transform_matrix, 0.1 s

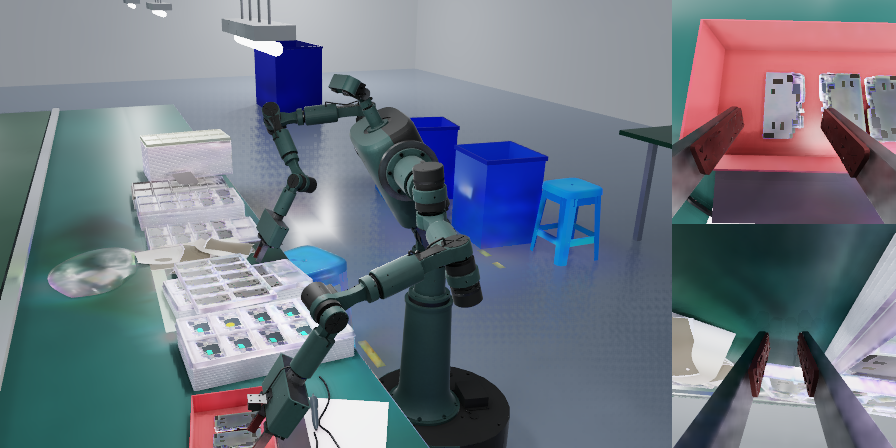R 597 -145 40, 46 5 -89, -23 97 -6, 21. L 639 821 77, 54 1 -84, 3 -100 0, 60. Base. Head 11 62. Camera 642 1836 871, -14 -93 -34, -99 15 0
right matrix: -0.859 -0.229 0.458 0.597 -0.232 0.971 0.049 -0.145 -0.457 -0.064 -0.887 0.040; gripper: 0.021
left matrix: 0.840 0.032 0.542 0.639 0.030 -0.999 0.014 0.821 0.542 0.005 -0.840 0.077; gripper: 0.060
base: 0.000 0.000 0.000
head: 0.193 1.081

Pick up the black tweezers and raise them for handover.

right matrix: -0.799 -0.211 0.563 0.609 -0.209 0.975 0.070 -0.141 -0.564 -0.062 -0.823 0.033; gripper: 0.020
left matrix: 0.840 0.032 0.541 0.639 0.030 -0.999 0.013 0.821 0.541 0.006 -0.841 0.077
